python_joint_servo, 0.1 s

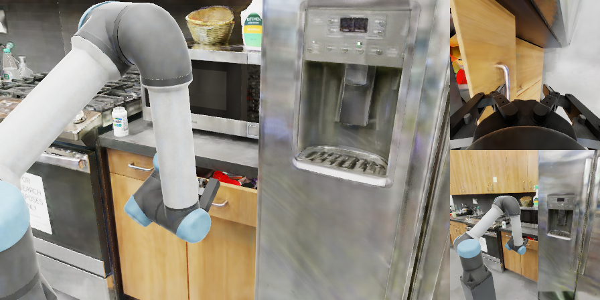R joints -190 -37 122 -209 -80 76, 611 68 -121, 56 7 -83, -82 -10 -56, 85. Camera -221 -554 496, 78 51 -37, 55 -84 0
arm.servo_j([-3.322, -0.640, 2.132, -3.640, -1.401, 1.320])
arm.gripper.move(0.085)

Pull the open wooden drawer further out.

arm.servo_j([-3.330, -0.645, 2.163, -3.656, -1.401, 1.310])
